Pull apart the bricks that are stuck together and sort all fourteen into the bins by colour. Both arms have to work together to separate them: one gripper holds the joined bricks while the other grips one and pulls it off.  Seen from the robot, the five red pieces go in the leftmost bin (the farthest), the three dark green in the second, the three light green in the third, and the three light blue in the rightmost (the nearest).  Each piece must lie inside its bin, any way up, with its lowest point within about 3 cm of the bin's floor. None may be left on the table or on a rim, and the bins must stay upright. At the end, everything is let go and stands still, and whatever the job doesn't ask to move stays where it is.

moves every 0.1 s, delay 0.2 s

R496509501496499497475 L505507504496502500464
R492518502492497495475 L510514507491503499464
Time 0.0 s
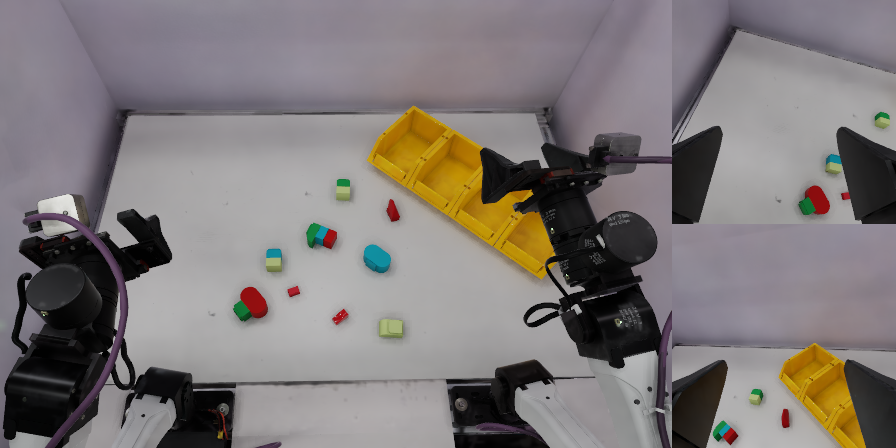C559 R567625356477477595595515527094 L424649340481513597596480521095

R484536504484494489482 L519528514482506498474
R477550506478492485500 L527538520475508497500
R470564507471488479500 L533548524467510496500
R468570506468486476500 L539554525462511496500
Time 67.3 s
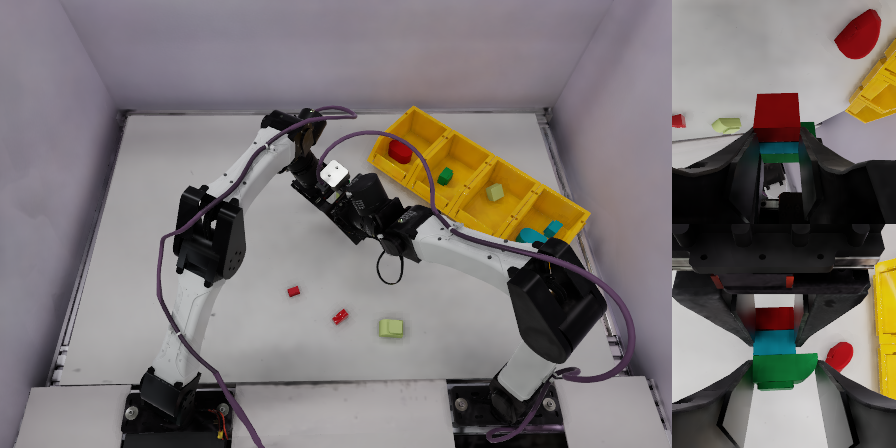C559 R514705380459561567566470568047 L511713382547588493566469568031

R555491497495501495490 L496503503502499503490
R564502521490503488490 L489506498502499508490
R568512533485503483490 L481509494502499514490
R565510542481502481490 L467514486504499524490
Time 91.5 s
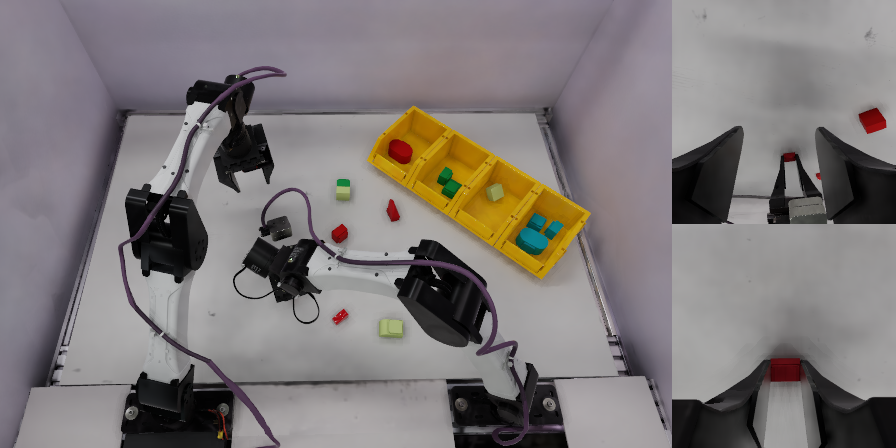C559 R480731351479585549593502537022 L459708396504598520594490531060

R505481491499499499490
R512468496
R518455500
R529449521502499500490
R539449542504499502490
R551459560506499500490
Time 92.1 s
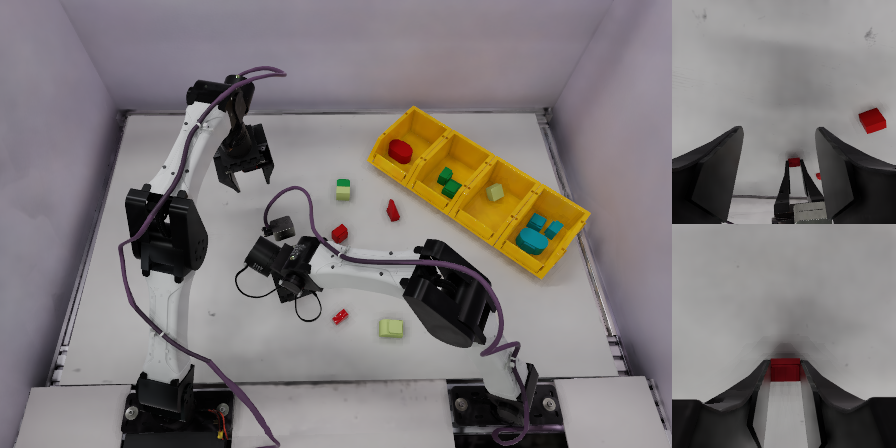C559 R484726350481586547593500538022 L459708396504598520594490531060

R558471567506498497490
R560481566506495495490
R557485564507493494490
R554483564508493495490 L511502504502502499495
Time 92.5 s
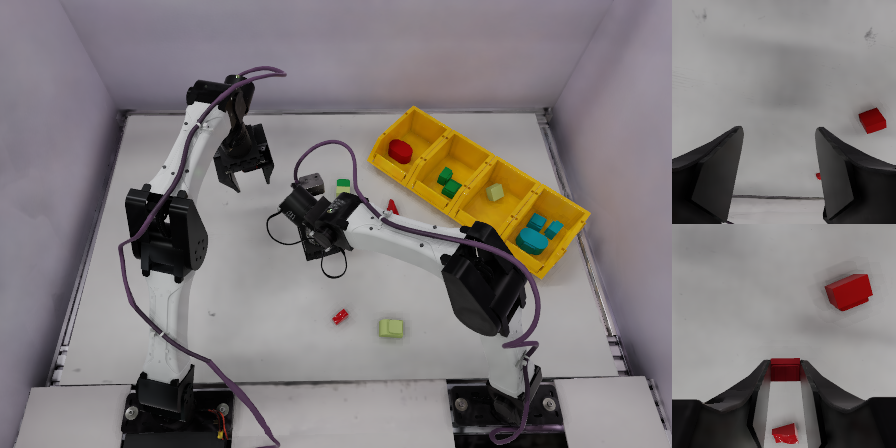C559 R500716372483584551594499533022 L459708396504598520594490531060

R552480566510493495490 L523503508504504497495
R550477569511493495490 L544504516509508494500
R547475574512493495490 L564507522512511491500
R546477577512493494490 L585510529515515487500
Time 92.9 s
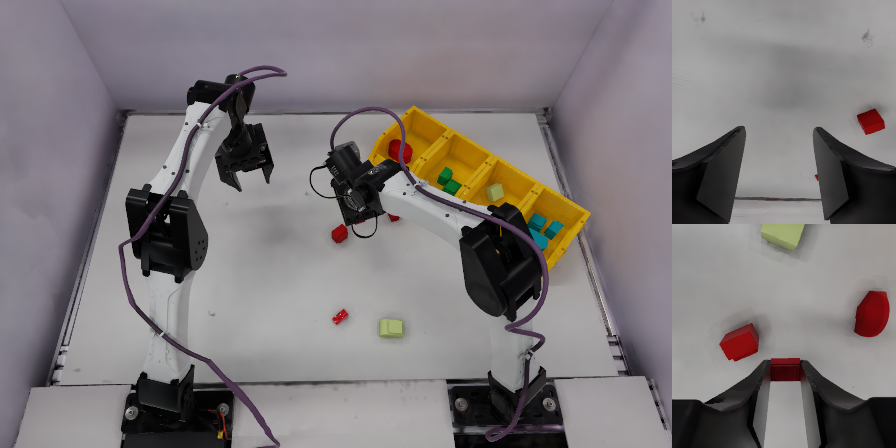C559 R520714391488583554593491535022 L461708398505597522595488529056

R547485575510493492490 L595513534516517484500
R549489572509494490490 L593521538515515484500
R550488572509494489490 L586529537512513485500
R547487566508495489490 L566536530507509489500
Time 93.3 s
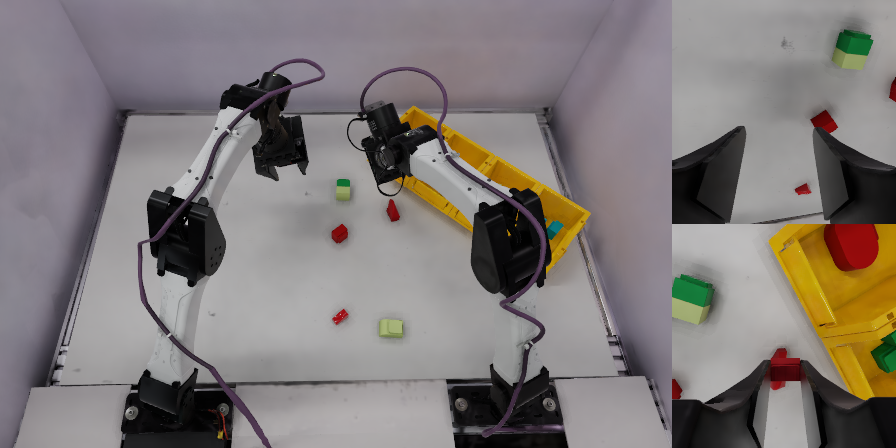C559 R534708412490578561592484535022 L482707404519592535596476512056

R545488559506495488490 L550537525503505492500
R536492544504496489490 L531534517501502495500
R528495533502496490490 L520531512499500496500
R520499520500497492490 L512525505498500497500
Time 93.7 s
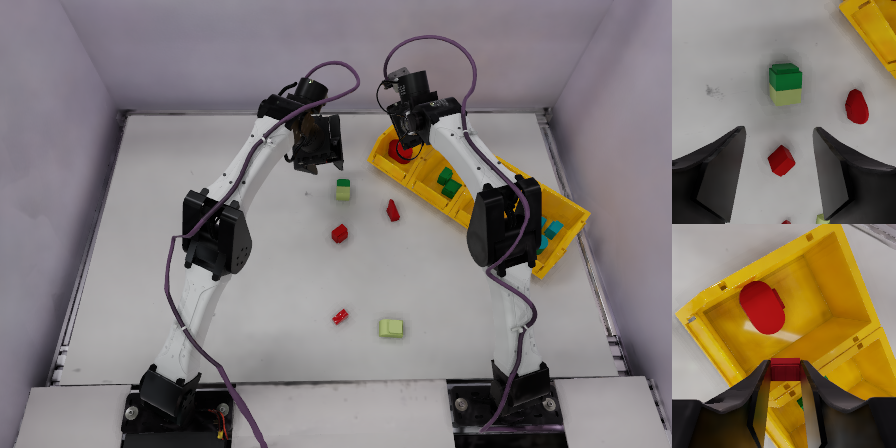C559 R549704435496573569590473534022 L500714413530586541594467500056

R514498515500497494490 L511521503498500498500
R510500507499498496490 L510522501497500498500
R506500503499499497490 L509523500496500499500
R503500500 L509523500496500499500
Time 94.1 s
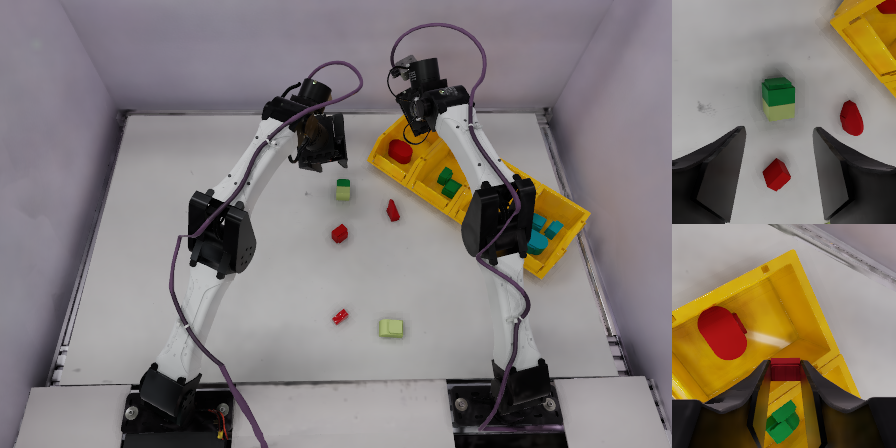C559 R555704443499572570587467536022 L502715415532585542594465499056

L509523500497500499500
L509522499496500499500
L509520499497500499500
R501498502 L509520499497500499500
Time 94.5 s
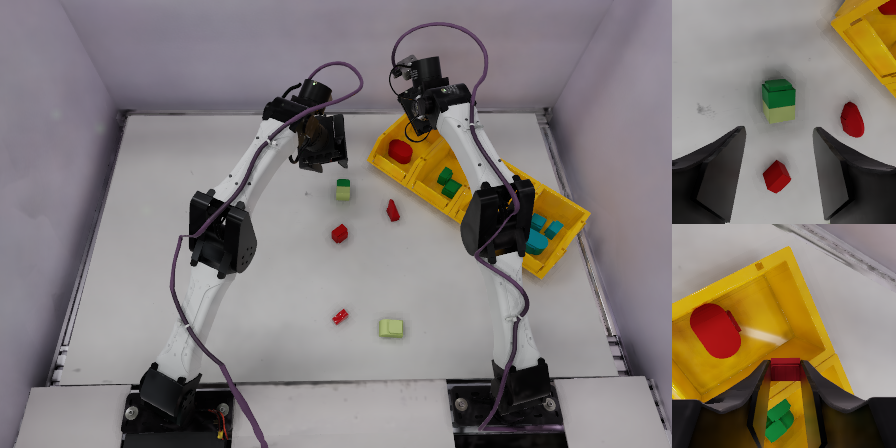C559 R555704442499573569587466537022 L502716415532585542594465499056

R501498502 L509520499497500499500
L509520499497500499500
L509520499497500499500
L509520499497500499500
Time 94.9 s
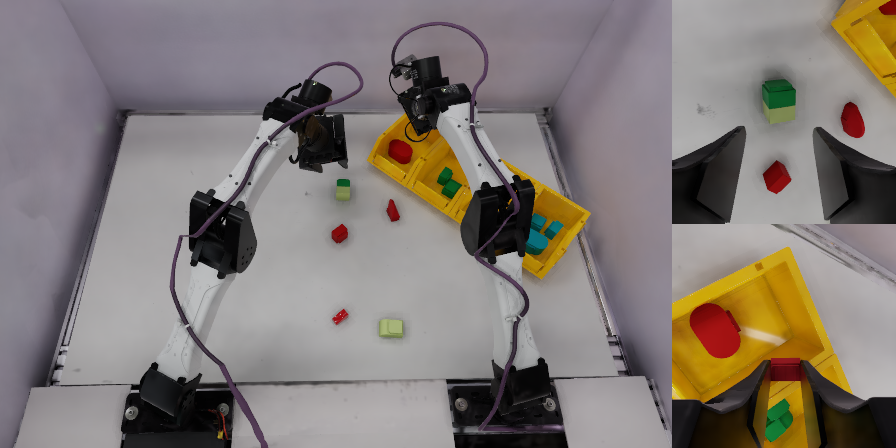C559 R555704443499573569586466537022 L502716415532585542594465499056

L508520498496500499500
L506518497496500499500
L503512497497500499500
L501503499
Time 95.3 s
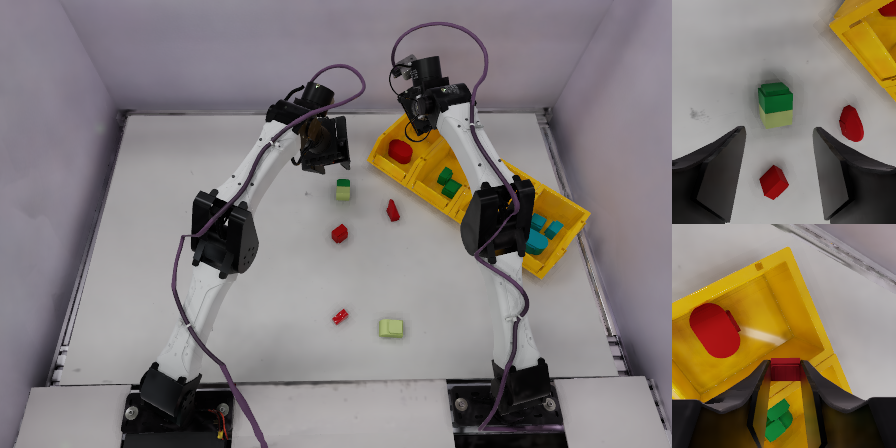C559 R555704443499573569586466537022 L504719415532585541594465500056

L501498501
L501495501
L501495501
L500495501
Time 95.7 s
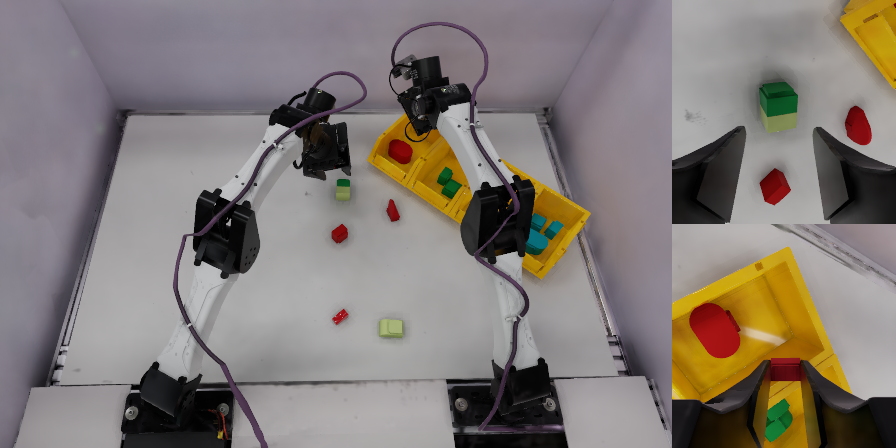C559 R555704443499573569586466537022 L504722415532586539594465501056

L500495500
L500495500
L500495500
L500495500
L500495500
L500495500
R497510507502493493490 L503503503
R494521512503485485490 L506511507502501499500
R493534514502482482490 L508519509
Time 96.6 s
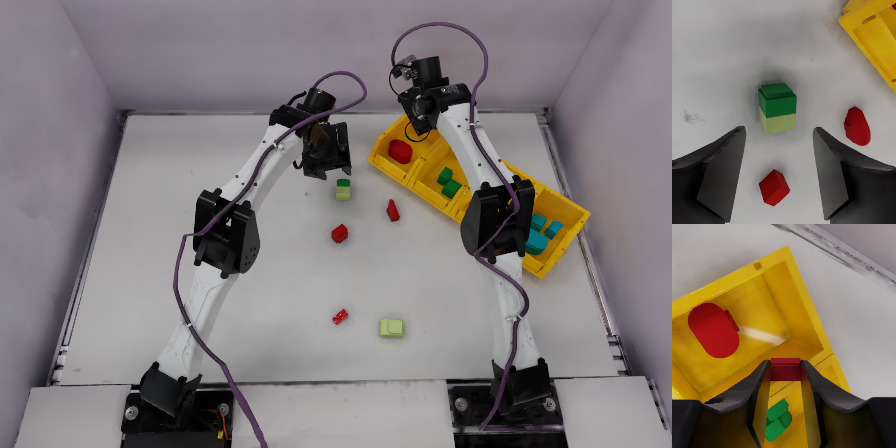C559 R555703443499572569586465537022 L505722415533586539593464501056

R492545510499482482490 L510526509
R493543510499487489490 L510527508
R493541508499492494490 L509525508501501500500
R492532506499496498490 L508518508
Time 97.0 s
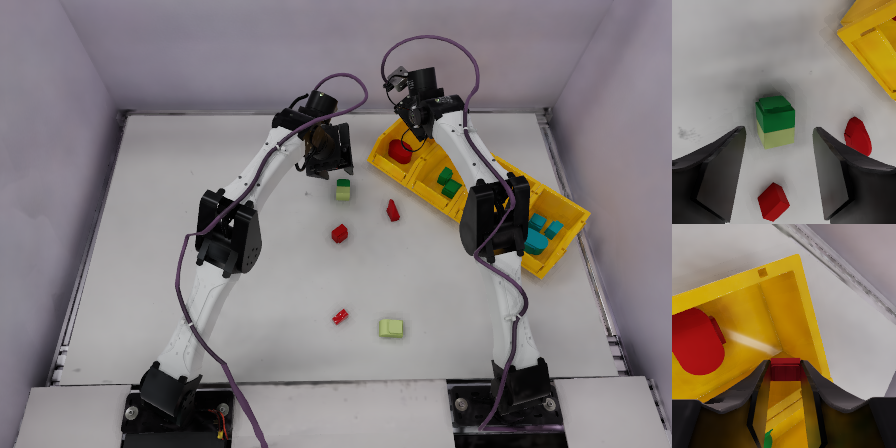C559 R557714447501572570573452548022 L507727417533585541593464500056

R493524503499497499490 L506508508
R493515500499498500514 L505499508503500499460
R493507499499498500511 L504496507503500499460
R492481493501498501510 L503497505502500499460
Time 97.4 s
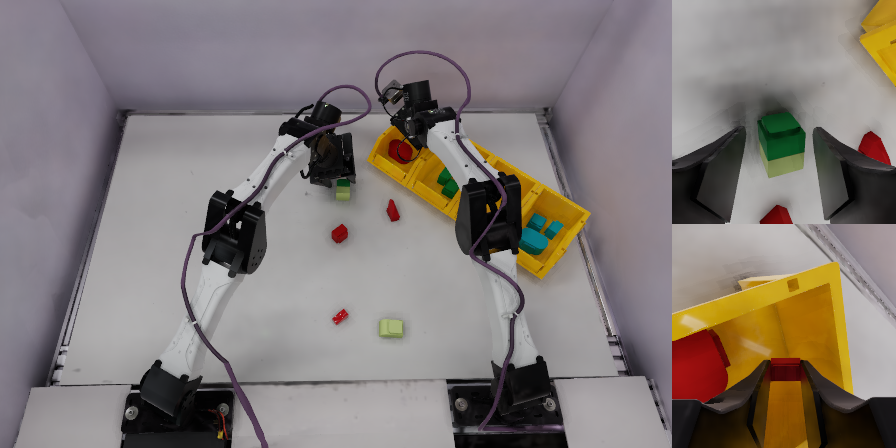C559 R556722449501572569571451550023 L508733418533586540593464499044

R491459488 L501498502501500500466
R488445478501499502500 L501498502501500500466
R486431468502500503500 L501498502501500500466
R473421455507497507500 L497492494500500500490
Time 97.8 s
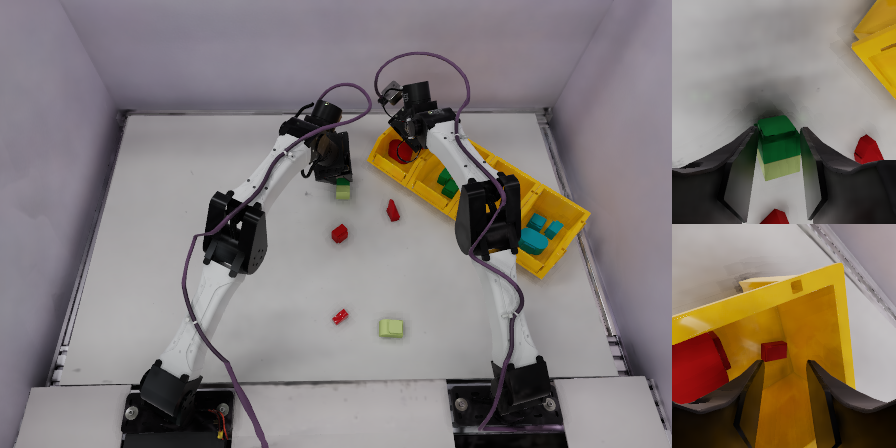C559 R557721448501573568571451551033 L508733419534585540593463499035

R461424442509494511500 L493485486498500501490
R452445427509491514533 L490473474490495497490
R446461423509489516533 L490460465482490493490
R445476419507489518524 L494452451471481488490
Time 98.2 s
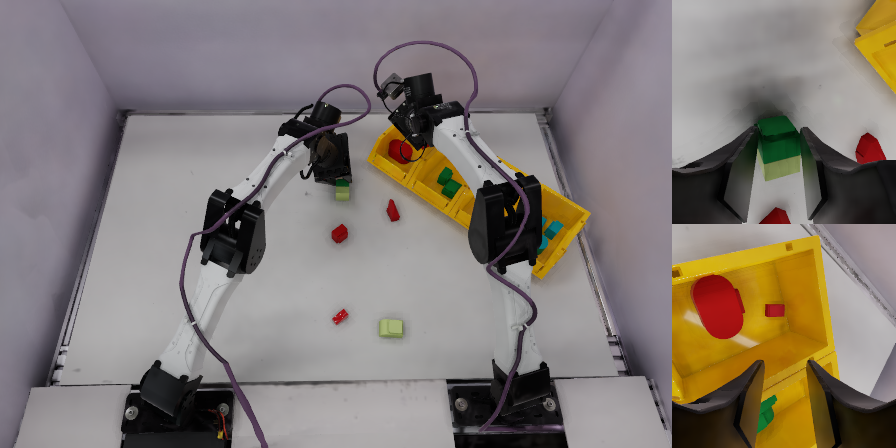C559 R552704435497571571571452551038 L508733417534586539593464500035

R446481419505489518500 L497446439463474484490
R447482419504489519500 L500446436461470484490
R449481417503489519500 L501451435460469486490
R452482417503489519500 L501461445465473489490
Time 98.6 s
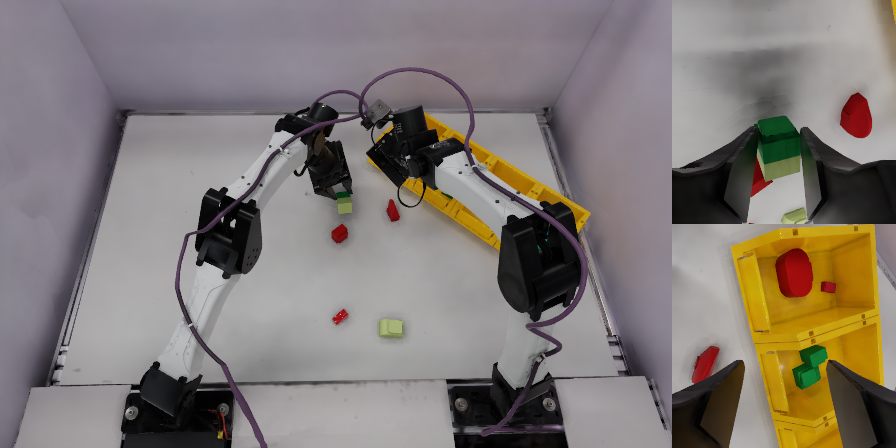C559 R539698409482567572570457557066 L509727403536591521588459524035

R455484417501490518500 L501470455469477492490
R458489429501493515500 L500476467476482494490
R461495440500495512500 L500477474482486496490
R466515465498497507500 L499477482489491497490
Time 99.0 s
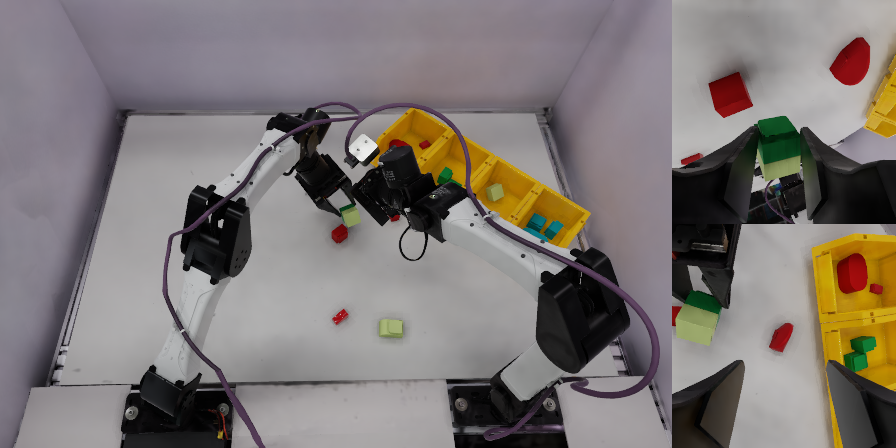C559 R525693382463561570568466565066 L511720387542591500573466560035

R472533483496499502500 L498476488494495498490
R481536502496500500500 L497476492497497498490
R486535512497501499500 L496478493498498498490
R492524511498501499500 L496478494
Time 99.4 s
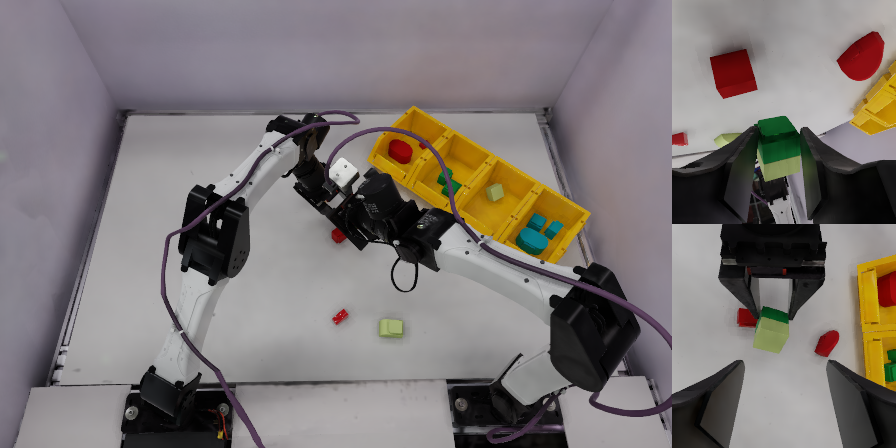C559 R515696375457559568566469568066 L511719385544590496568470567035

R493512509 L496479494
R495501506 L496479494
R496495505501500503500 L496479494
R497494503 L495479494
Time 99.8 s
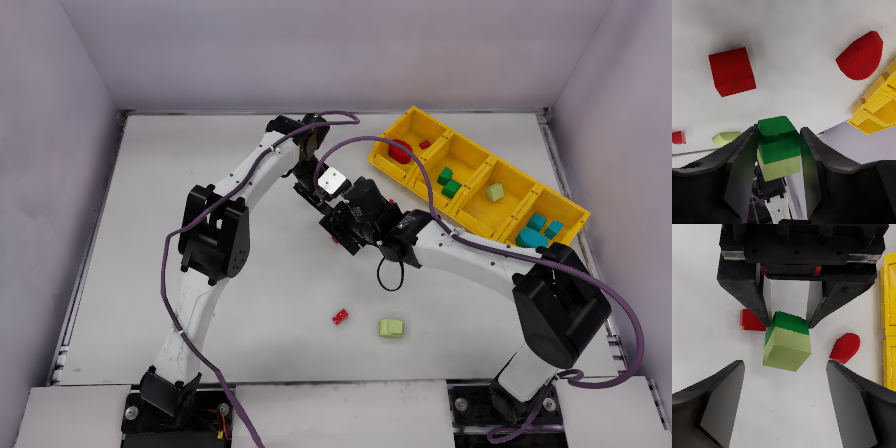C559 R513706377460564566565469569066 L511719385544590496567470568035

R498495502 L495479494
R498498500 L496479494
R498498499 L496479493
R498498500 L496479493
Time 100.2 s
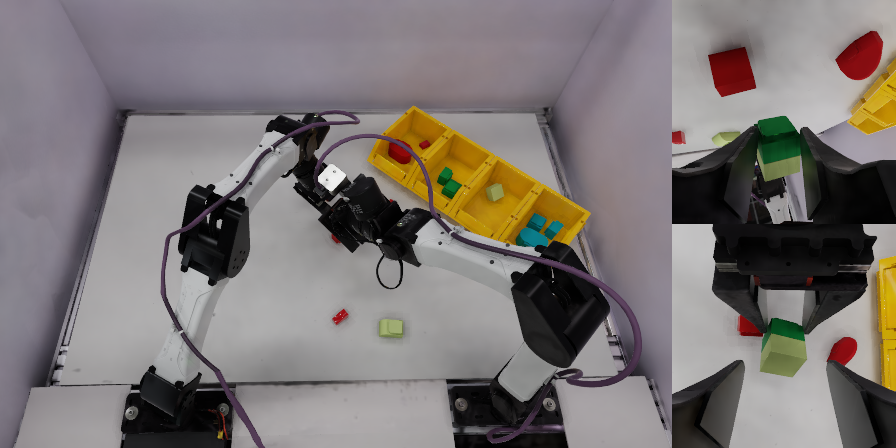C559 R513705378459563566566469569066 L511719385544590496567470568035

R498498499 L496479494
R498498499 L495479494
R498498499 L495480494
R498498499 L496479494
R498498499 L496480494
R498498499 L496480494
R498499499 L496479494
R498499499 L496479494
R498498500 L496479494
R498499500 L496479494
R499499500 L496479494
L496479494
L496480494
L496480494
R498499499 L495480494
R499499499 L495480494
L495480494
L496479493
R500506498497505506500 L497484496
R501513497493510511500 L499489498
R502516498491513514500 L498489499
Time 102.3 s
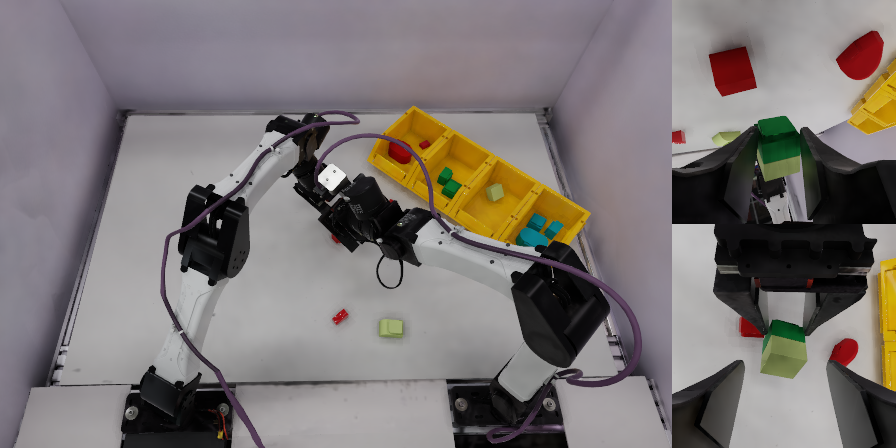C559 R512705378459562566566470569066 L511719385544590495567470568035

R504520498490514515500 L498489498
R505524497489514514500 L498489498
R505526496489514513500 L498489498
R505525495490511510500 L498489498
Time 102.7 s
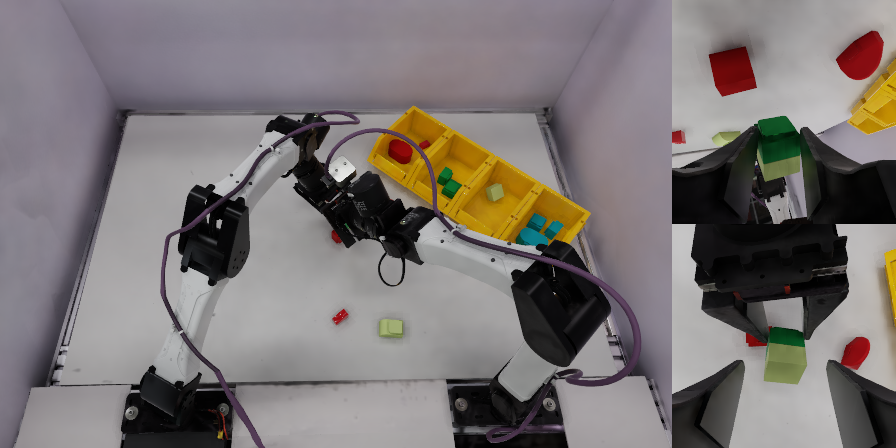C559 R513706380458560568578485561066 L511719385544590495567470568035

R506523495492509507500 L498489498
R505519494494505504460 L498489498
R504516494495503501460 L498489498
R504515494496501500460 L497489498
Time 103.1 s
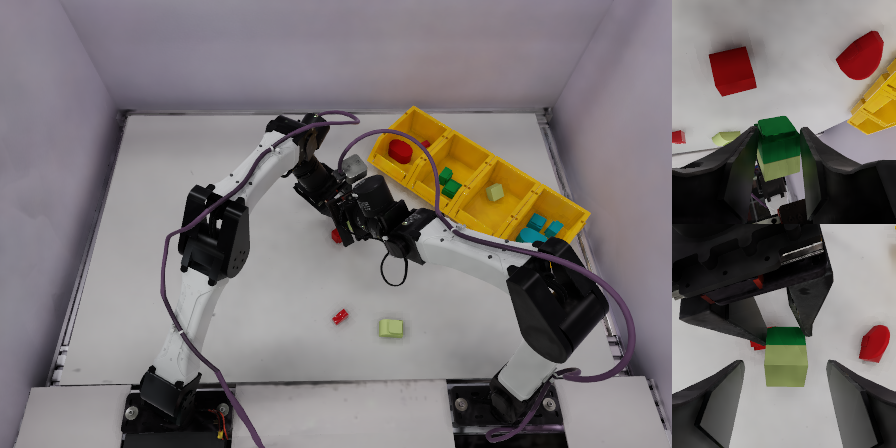C559 R513709380459560569584496554055 L511719385544590495567470568035

R504515494496501499470 L498489498
R504515494497501498470 L499489497
R504515494497501498470 L500489498
R508509487497501498490 L500489498
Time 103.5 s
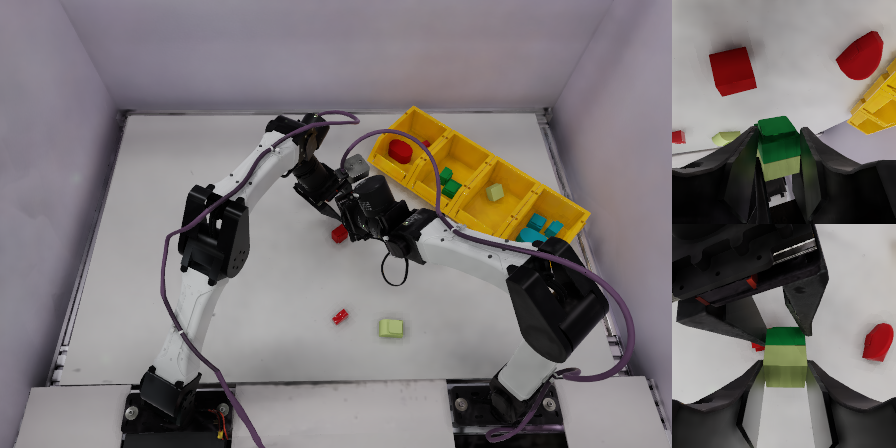C559 R513709380458559569585498553031 L511719385544590496567470568035

R512502480497501498490 L500489498
R523493473497501498490 L500489498
R535484466496500497490 L500489499
R554485475494500492490 L496492502
R570489487492501488490 L491496508504498503490
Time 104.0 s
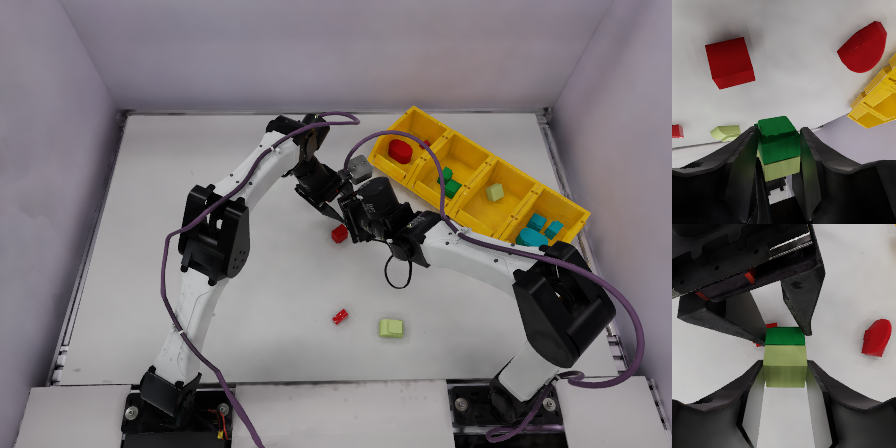C559 R515707378458559569585499553031 L513717383547588492567470568035

R583503504487500481490 L495497511510503504490
R588516510480497475490 L499498513515509504490
R586516514476493475490 L506500518527520506490
R583515515474491478490 L512502524536529508490
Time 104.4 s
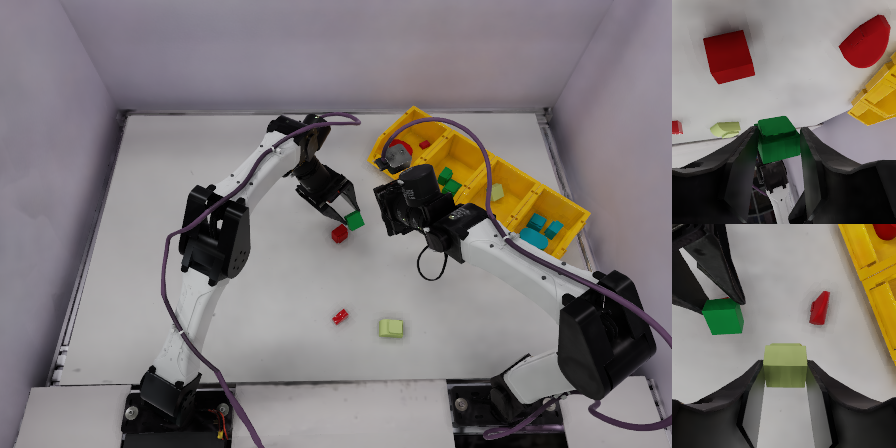C559 R539699380468566568588494547031 L512718383546589493568470567035

R582518511472489482490 L518511526545538512490
R581519507470487486490 L522518528550543515490
R574517504471487492490 L517527528548540517490
R567515502473487496490 L512530530545536518490
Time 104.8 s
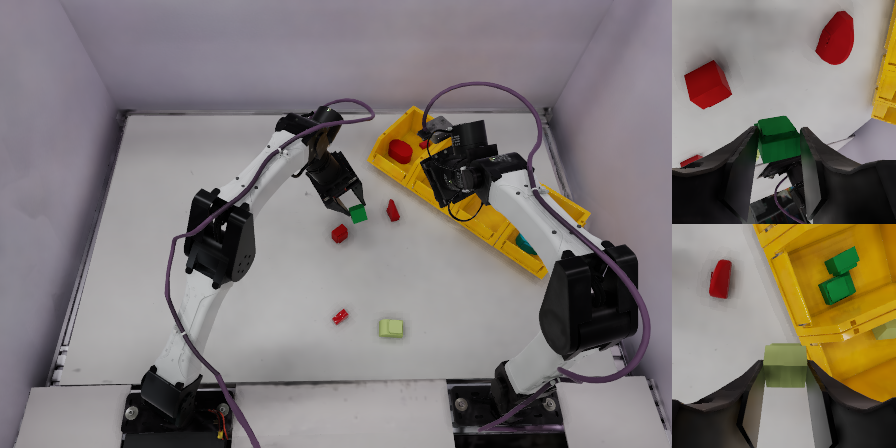C559 R563699393480580557587487548031 L516717388543590509582457537035

R551513495476488500490 L504531528534525514490
R537512491479489502490 L502525528526516509490
R521510485482490504490 L500517524518508505490
R511508484485491504490 L499515519513504503490
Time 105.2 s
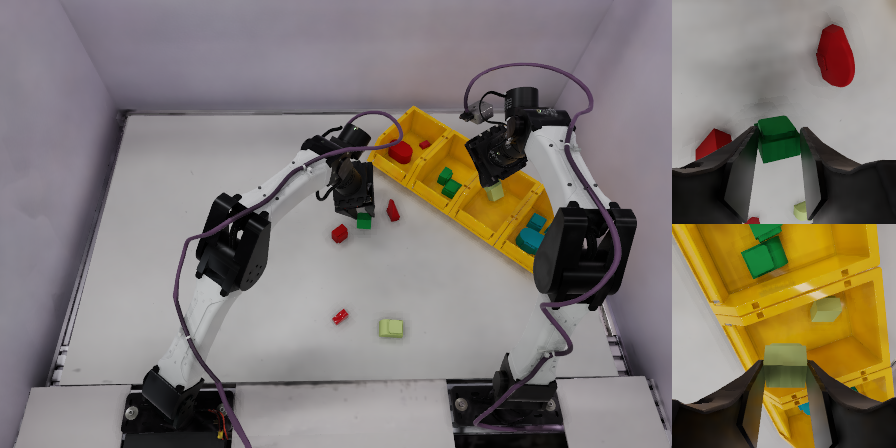C559 R588701403483590540584493554031 L521729392537589527593464492035

R502508482488493504490 L499510514509502502490
R497507482490494503490 L499506510507502502490
R494507483491495503490 L499503509506501502490
R494506485492496502490 L498502508505501503490
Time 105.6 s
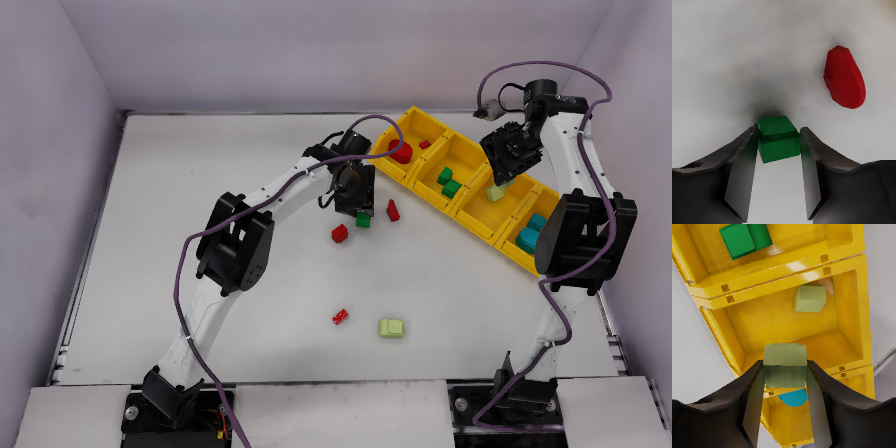C559 R593701403480592534582497557031 L520732394537587531593465487035

R494506487493497502490 L497503507505501503490
R494506487493497502490 L497503506504501503490
R495506487494497502490 L497503506504501503490
R495506487494497502490 L497503506504501503490
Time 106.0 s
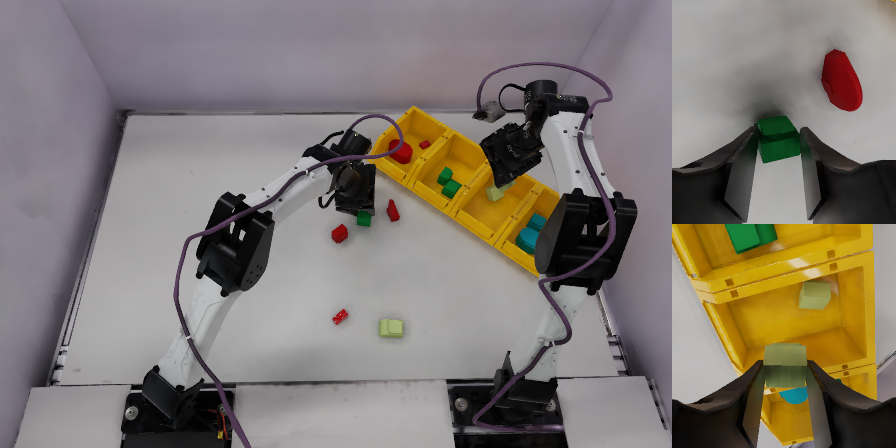C559 R592701402479592532581498558031 L521732395538587532593465486035

R494506487494498502490 L497503506504500503490
R494506488494498502490 L497503506504500503490
R495506488494498502490 L497503506504500503490
R494506488494498502490 L497503506504501503490
R494506487494498502490 L498503506504501503490
R495506487494498502490 L498503505504501502490
R495506487494498502490 L499503504503500502490
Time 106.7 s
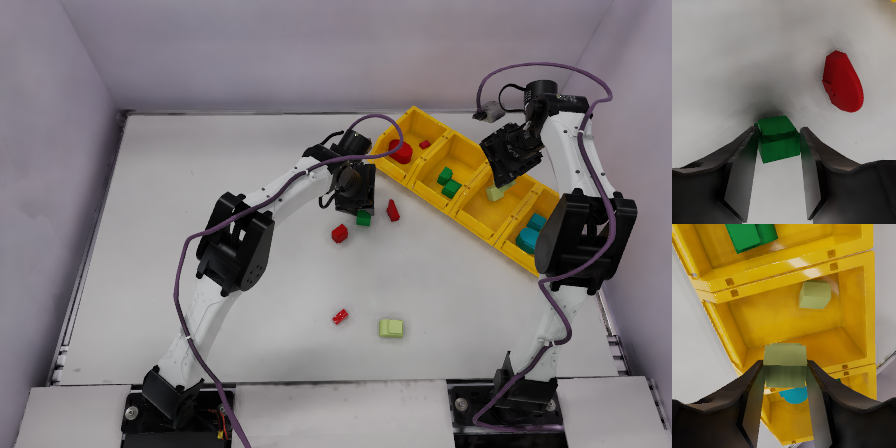C559 R592701402479592532581498559031 L520732395537587533593465486035

R494506488494498502490 L499503504503500502490
R494506488494498502490 L498502503503500502490
R495506487494498502490 L499502503502500502490
R494506487494498502490 L499502503
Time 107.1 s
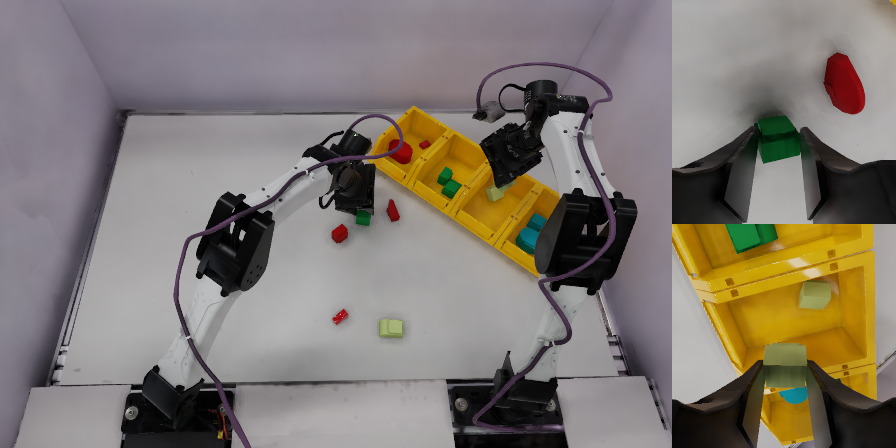C559 R592701402479592532581498559031 L520733396537587533593466486035

R494506487494498502490 L499502503
R494506488494498502490 L499502503
R495506488494498502490 L499502503
R495506487494498502490 L499502503
R494506488494498502490 L499502503
R495506487494498502490 L499502503
R494506487494498502490 L500501502
R494506488494498502490
R494506488494498502490
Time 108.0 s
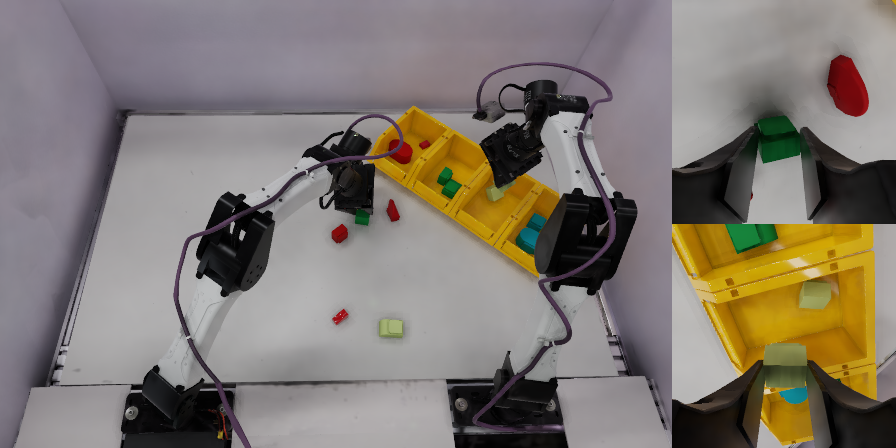C559 R592701402479592532581498559031 L520733396536587534593467486035

R494506488494498502490
R495506487494498502490 L502501500
R490519488494496508490 L502501500501501500519
R485531490494493513490 L502501501501501500519
R484543489494492516490 L500491499501501500518
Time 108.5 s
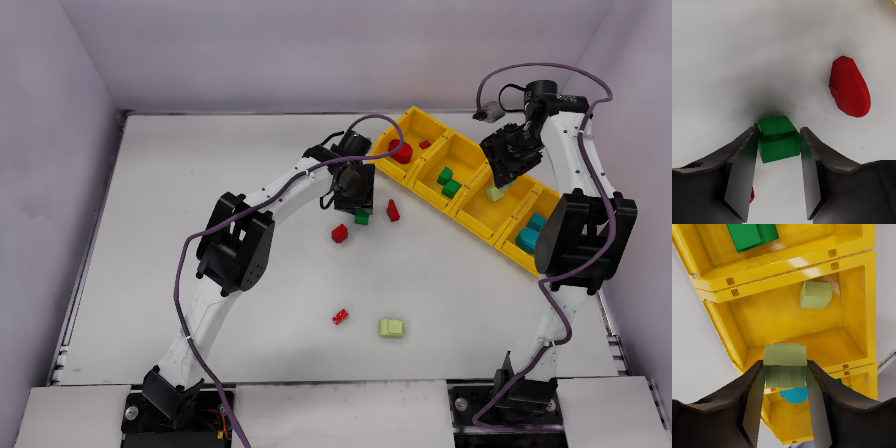C559 R592701402478592531581499559031 L520733396535587535594468485035

R486550491494492518490 L498481498
R489551493495494515490 L488465496
R491550495497495512490 L479450494500499500500
R491544495498497508490 L456444496499498504508
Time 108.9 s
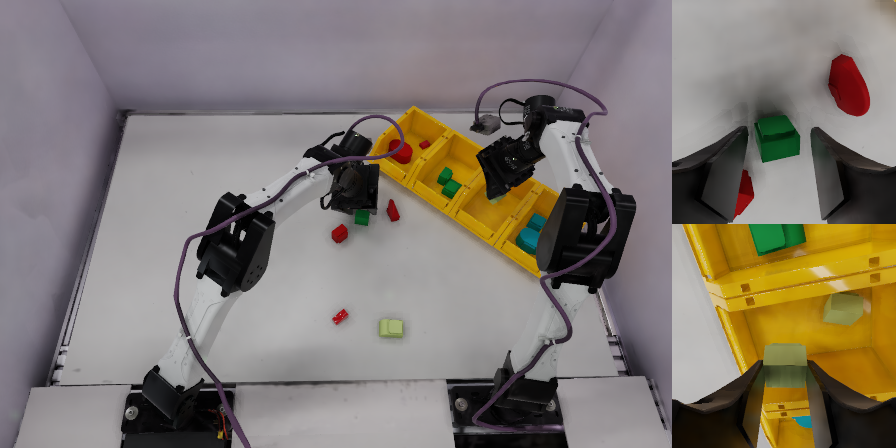C559 R590713400464590525577513562031 L519733396535587534594469484052

R490539494498497505490 L437439499499496507508
R491530494498498503490 L416445504498494510506
R492524493497498503490 L403457504496493513500
R492517492497498503514 L400467500493494515500
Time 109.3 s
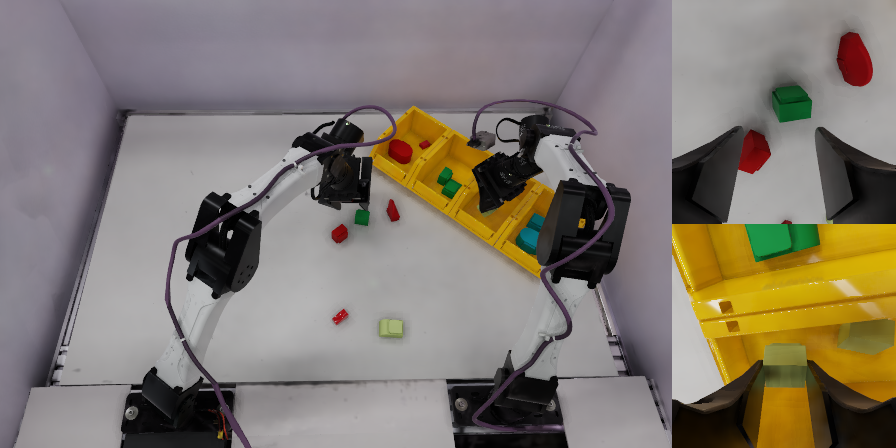C559 R589724400460588524576517563031 L507721396530589533595473487060

R492513491496498503511 L402473496490495516500
R493490487496498503510 L413474493490497514500
R493469484496498503500 L422476491490498512500
R491449481496499503500 L438484488490499510500
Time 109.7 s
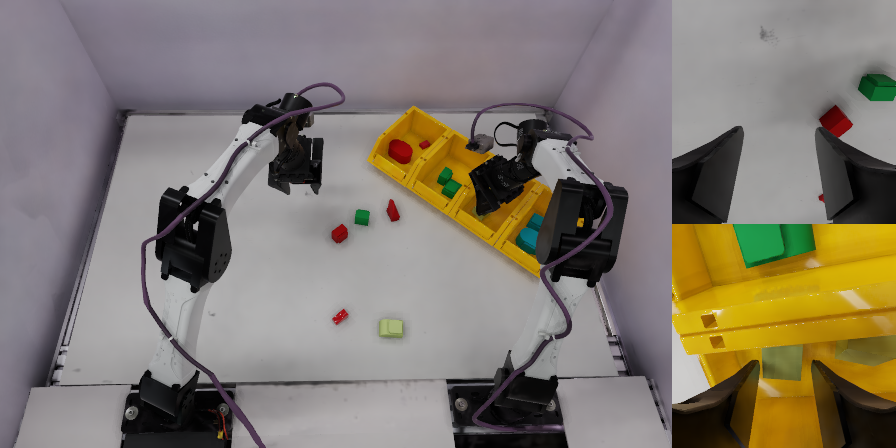C559 R590726401460588525576516563041 L482715399517594531599484495060

R490431482497499502500 L450490486489499508500
R480433473497500501500 L464496487490500506500
R470445462495501499500 L473501488491500505500
R453470447492502497516 L481505488492500504500
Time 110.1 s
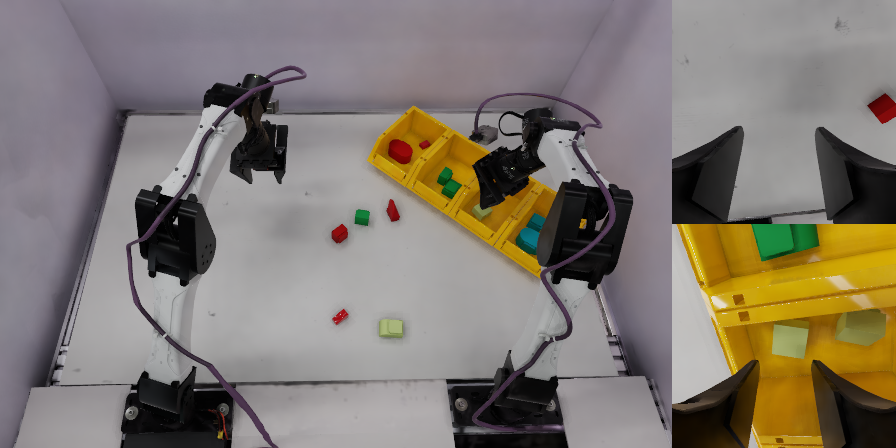C559 R590712401460588526576515563041 L463707399508596527600492498060

R439490439490502495516 L487504490493499503500
R431505432488503493512 L490503492495499502500
R432509434491504491500 L491502493496499501500
R435509438494506490500 L491503493496498501500
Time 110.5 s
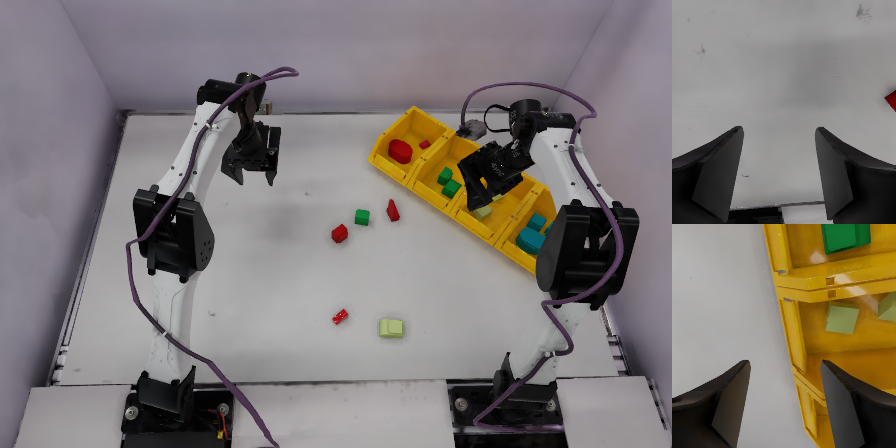C559 R572705386463591520575517564057 L460708398506597523600495497060

R438509439497508490500 L492503493496498501500
R439508442500509491500 L492503493496498501500
R440510442502510492500 L492503493496498501500
R440510443505510493500 L492503493496498501500
